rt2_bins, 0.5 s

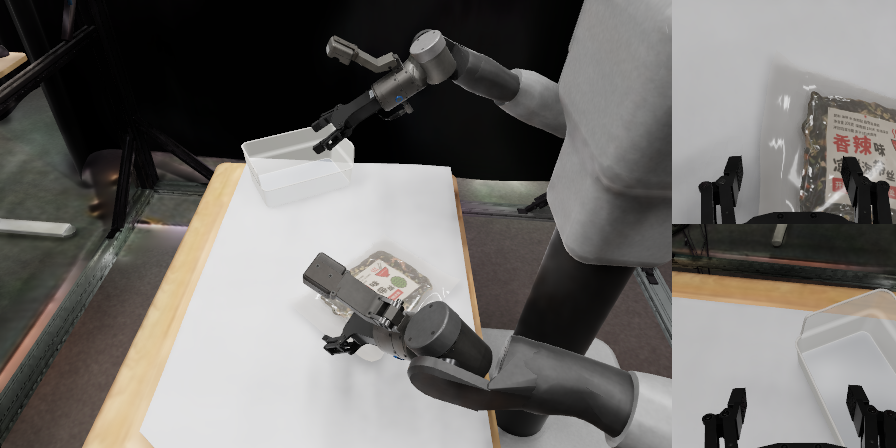R 469 -215 184, 81 14 -58, 17 -99 0, 72. L 386 137 76, 47 -59 -66, -51 -79 34, 72. Camera 350 596 680, 8 -75 -66, -99 -10 0

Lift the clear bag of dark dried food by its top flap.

0 128 128 128 128 128 128 0 123 123 118 123 132 120 0
